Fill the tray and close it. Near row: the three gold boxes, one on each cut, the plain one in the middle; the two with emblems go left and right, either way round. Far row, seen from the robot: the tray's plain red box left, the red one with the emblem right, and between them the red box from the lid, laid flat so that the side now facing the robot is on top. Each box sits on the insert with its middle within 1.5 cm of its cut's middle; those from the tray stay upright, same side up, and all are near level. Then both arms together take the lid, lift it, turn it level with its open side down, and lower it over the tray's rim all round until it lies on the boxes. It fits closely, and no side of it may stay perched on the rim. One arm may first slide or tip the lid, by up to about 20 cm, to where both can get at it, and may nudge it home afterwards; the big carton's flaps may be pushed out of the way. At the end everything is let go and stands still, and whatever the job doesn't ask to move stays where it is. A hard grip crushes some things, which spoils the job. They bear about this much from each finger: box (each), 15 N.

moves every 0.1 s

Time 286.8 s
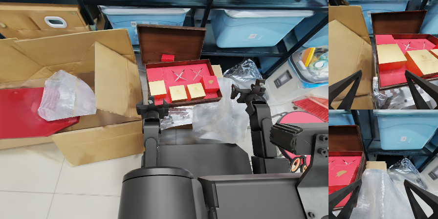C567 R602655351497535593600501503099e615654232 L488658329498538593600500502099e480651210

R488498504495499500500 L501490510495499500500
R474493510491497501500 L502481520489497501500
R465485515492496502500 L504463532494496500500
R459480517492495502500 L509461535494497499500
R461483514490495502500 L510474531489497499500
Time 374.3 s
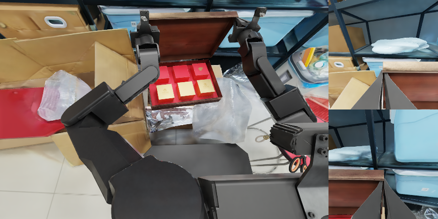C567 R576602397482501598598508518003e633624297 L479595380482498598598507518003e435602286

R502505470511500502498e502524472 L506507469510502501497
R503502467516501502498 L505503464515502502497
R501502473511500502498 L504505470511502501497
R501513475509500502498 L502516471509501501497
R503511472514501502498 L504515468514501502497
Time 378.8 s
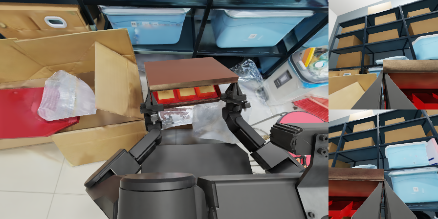C567 R583637346491432573598507518003e630649250 L486630328491432572598506518003e445638241

R501530490495500499500 L498530490495499499500
R501528492495500500500 L498528493495499500500
R500525493497500500500 L497526494496500500500
R500528493496500500500 L497529493495499500500e508506486
R501525494495500499500 L497525495495499501500e507506487
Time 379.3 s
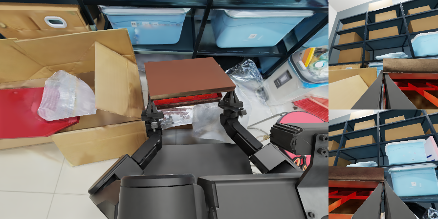C567 R583646342490434574598506518003e629650247 L486640324490434575598505517003e448640236

R501521496496500500500 L497520497497498501500
R501517497497500500500 L497516498
R501518498496500500500 L497517498497499501500
R501516498497500500500 L498517498496500501500
R501516497497500500500 L497518498496500501500
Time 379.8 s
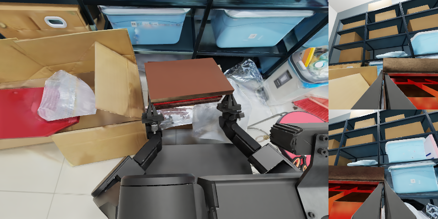C567 R583651340490434575598506518003e628650247 L486644322491434574598506517003e450641234

R501516498497500500500 L497517498497499500500
R501515498497500500500 L497516498497499500500
R501513498497500500500e496502496 L498515498497499500500
R501511499497500500500e497501496 L498512499497499500500
R499509499497500500500 L498510500496499500500
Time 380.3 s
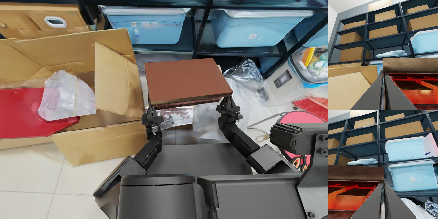C567 R582654340490435575598506518003e627651246 L486647322491433574598506518003e451642234

R499508499497500500500 L498508500497500500500
R499507499 L498507500497500500500
R499507499 L498507500497499500500
R500506499 L498506500497499500500
R500505499 L498505500
R500503499 L498503500
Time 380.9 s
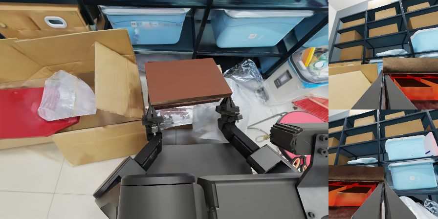C567 R582655340490436576598506518003e627651246 L486648322491435576598506518003e451642233

L498502501
L499502501
hold
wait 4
R501498500
R502510495500499500500 L500510494
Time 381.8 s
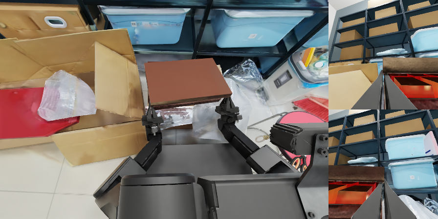C567 R582656339490436576598507519003e627651245 L485649322490435576598506518003e451642233

R502521490499499500500 L501521487
R502530492493500499500 L501528488
R500531494490500498500 L498529493
R499526495487499498514 L496524497e515508492
R500529495482499497507 L496521499e516508492
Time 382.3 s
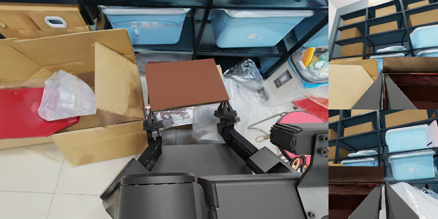C567 R582667338488448584598507518009e627651243 L485661319490436576598506518003e456645231

R496521489484499497519 L497513498498498500500
R492513485487498498514 L500506498495499500500
R494507487491498498510 L500500497491500499514
R498500494495498499500 L499498496488500499506
R501491502 L500494493488501498500
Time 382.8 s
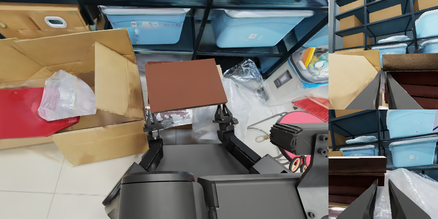C567 R581675334485467593598508518025e629650237 L484668319484454587597506521011e458646226

R500488504 L500493493487502498500
R500491503 L503493492488502498500e487491484
R500492503 L505494492488502498500e489492485
R500492503 L507492480495501499500
R500494503 L510487469503503500500
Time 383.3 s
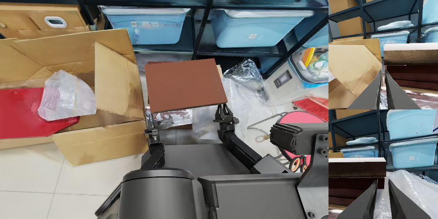C567 R581673334485466593598508519025e629650237 L485670313481475595597506521009e455643219

R499495502 L510491474502503500500
R499497502 L521490488
L534483501503502501500
L538484503503503498500
L543482507504503496500
